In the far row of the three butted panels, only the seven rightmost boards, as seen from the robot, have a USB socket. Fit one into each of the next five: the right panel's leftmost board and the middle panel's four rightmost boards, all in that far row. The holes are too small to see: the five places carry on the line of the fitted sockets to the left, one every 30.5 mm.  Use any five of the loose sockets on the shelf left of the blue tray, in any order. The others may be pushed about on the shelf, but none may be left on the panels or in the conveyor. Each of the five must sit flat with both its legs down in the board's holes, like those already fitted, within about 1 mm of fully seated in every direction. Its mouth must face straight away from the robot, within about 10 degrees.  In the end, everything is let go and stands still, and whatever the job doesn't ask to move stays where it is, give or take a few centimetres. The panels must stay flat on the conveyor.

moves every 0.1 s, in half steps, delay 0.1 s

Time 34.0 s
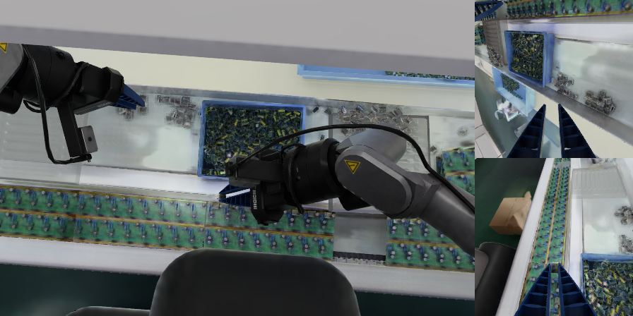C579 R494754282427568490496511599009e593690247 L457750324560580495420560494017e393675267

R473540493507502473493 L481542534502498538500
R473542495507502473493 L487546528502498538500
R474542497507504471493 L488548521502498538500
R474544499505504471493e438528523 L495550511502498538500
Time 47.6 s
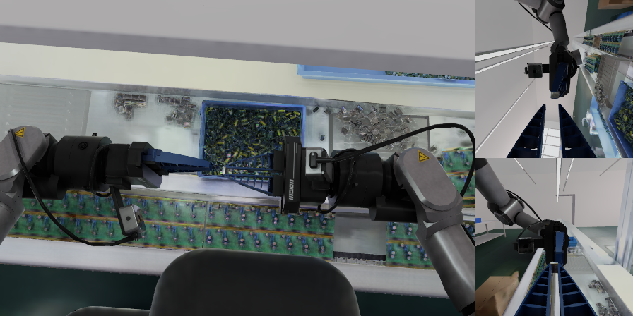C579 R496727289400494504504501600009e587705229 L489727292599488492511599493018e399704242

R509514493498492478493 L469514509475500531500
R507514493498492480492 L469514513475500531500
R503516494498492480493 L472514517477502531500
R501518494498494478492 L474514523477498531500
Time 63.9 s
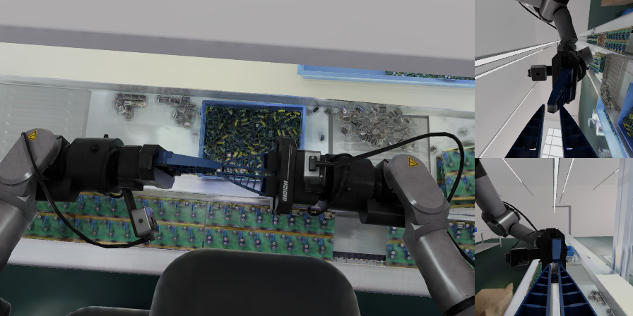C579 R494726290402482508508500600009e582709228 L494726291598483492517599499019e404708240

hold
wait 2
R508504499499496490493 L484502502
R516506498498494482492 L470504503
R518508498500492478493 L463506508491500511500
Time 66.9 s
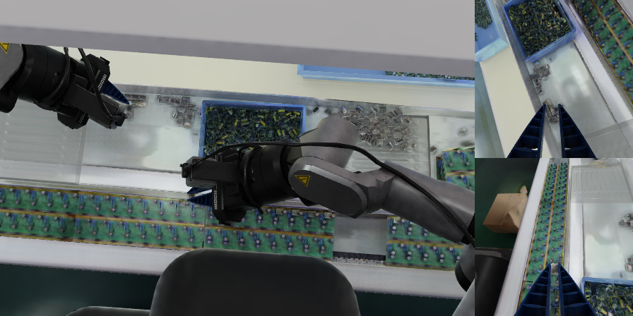C579 R480756283431571492498509600009e584690257 L450753322553585496456523413017e391669268

R471528495504502479492 L486530520493478527500
R472530497504502479492 L489532513493480527500
R472532497504502479492 L491534511493478527500
R474532499504502479492 L493536507495478529500
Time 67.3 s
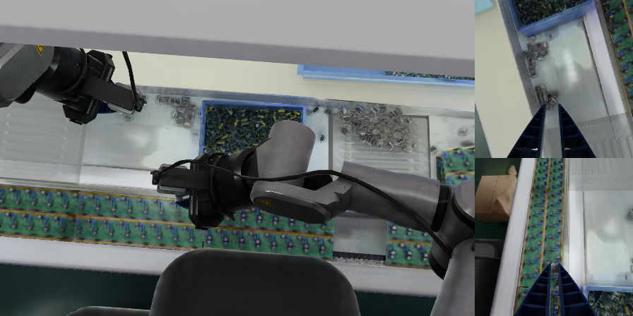C579 R474763283442582496502506600009e574691262 L447760326535594498468510406017e397670273

R476532500504502479492 L494536503497478528500
R478532502504504479492 L500536496499478526500
R478532502504504479492e438514506 L503536492499478526500
R486518501503500488492 L503522494498490516500
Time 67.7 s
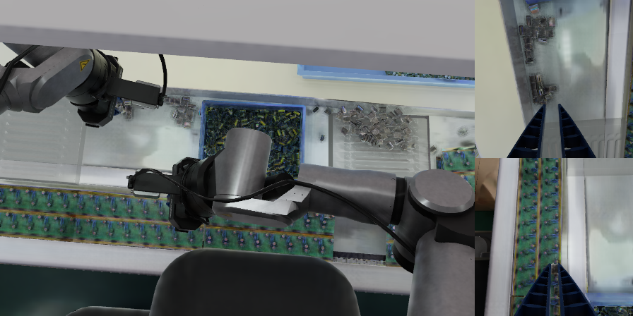C579 R470770283456590500506503600009e562693266 L445768326515599500486502401017e403671277

R488514501501502492492 L505518493499492512500
R494518505503504490492 L499520494499486514500e519516504
R490516501503502490492 L507520487499490512500
R492512503501500490492 L507516491499490510500
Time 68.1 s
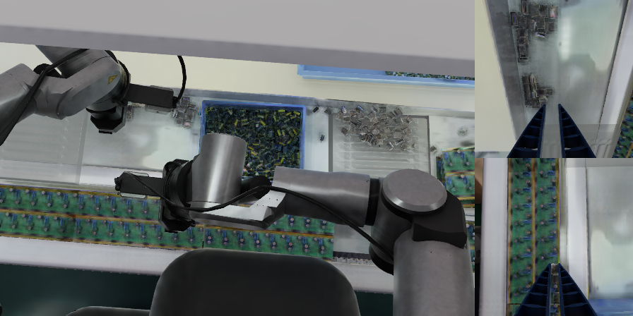C579 R468774284463593502508501600009e555694266 L446772325504600500494501400017e408673279

R496506502 L501510494499494506500
R498508500 L502508498
R502512500 L498510502
R500512500 L500512500
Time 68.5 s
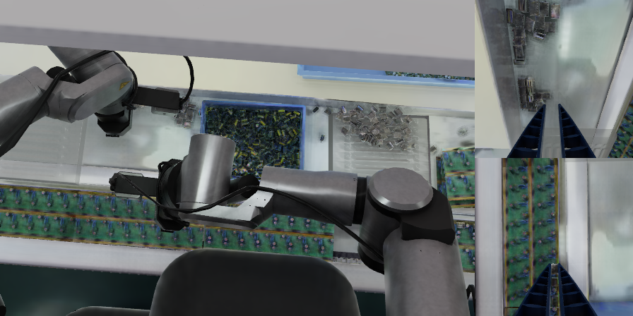C579 R467776284466594503508500600009e552694266 L447774324500600500498500400017e410675280

R500514498 L500514498
R500512498 L498514498
R500508498 L500508498
hold
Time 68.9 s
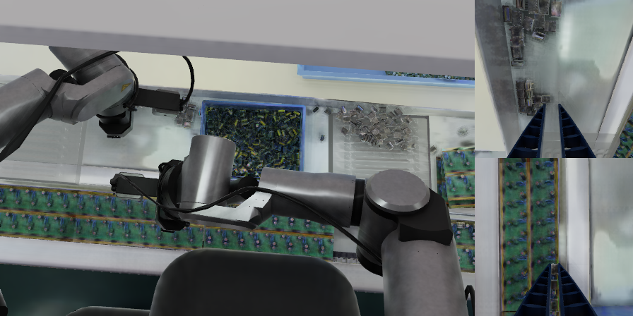C579 R467778284466594503508500600009e551695266 L446776324500600500498500400017e411676280

hold
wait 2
R500504498
R502506498
R502508498
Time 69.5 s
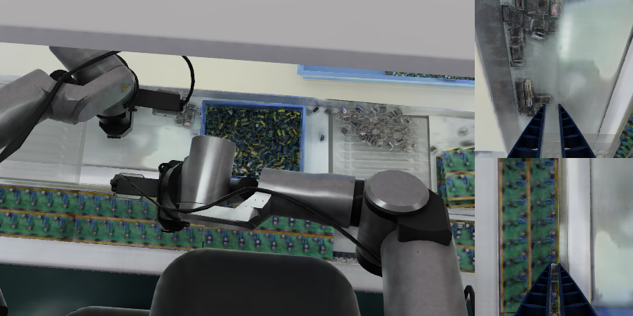C579 R467778284466594503508500600009e551695266 L447777324500600500498500400017e411676280

R500510500
R500510500
R500510500
R502508500
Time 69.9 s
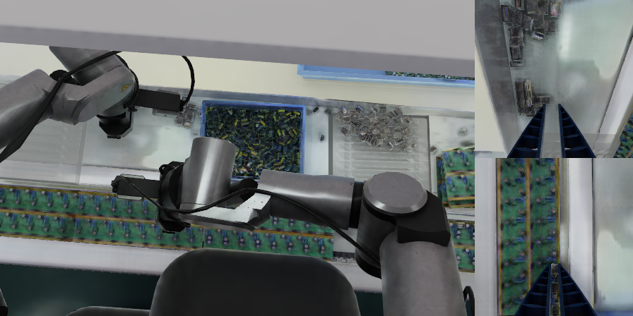C579 R467780284466594503508500600009e551696265 L447777324500600500498500400017e411676280

R500506500
R500506500
R500506500
R500504498
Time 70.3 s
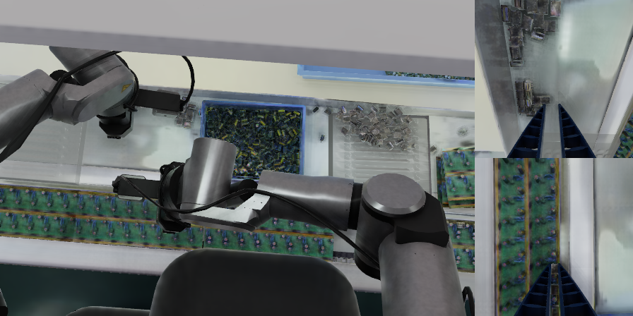C579 R467781284466594503508500600009e550696265 L447777324500600500498500400017e411676280

R500504498
R500504500e499492506
R500506500e499492506
hold
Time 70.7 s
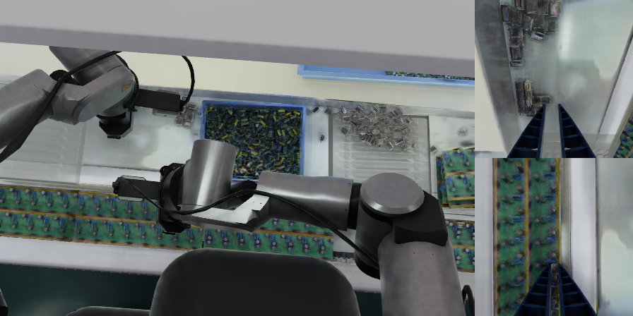C579 R467782284466594503508500600009e550696265 L447777324500600500498500400017e411676280

hold
R500500500
hold
hold
hold
